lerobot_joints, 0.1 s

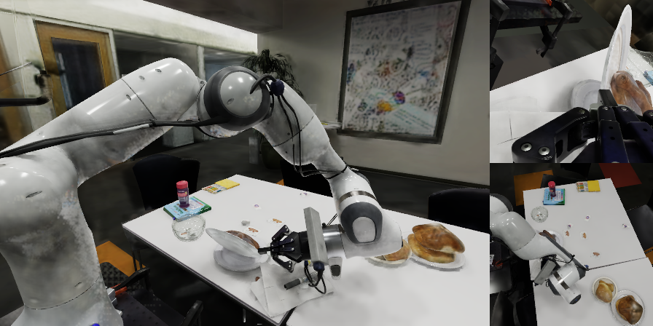R joints -26 60 -17 -85 40 69 -24, 406 -160 89, -36 89 -29, 73 46 51, 1. Camera -99 -463 534, 78 55 -29, 57 -82 -3
{"j1.pos": -26.0, "j2.pos": 60.0, "j3.pos": -17.3, "j4.pos": -84.5, "j5.pos": 39.9, "j6.pos": 68.6, "j7.pos": -23.9, "grip.pos": 2}

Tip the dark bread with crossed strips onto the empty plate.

{"j1.pos": -26.2, "j2.pos": 51.4, "j3.pos": -19.3, "j4.pos": -99.3, "j5.pos": 36.7, "j6.pos": 74.2, "j7.pos": -35.7, "grip.pos": 0}
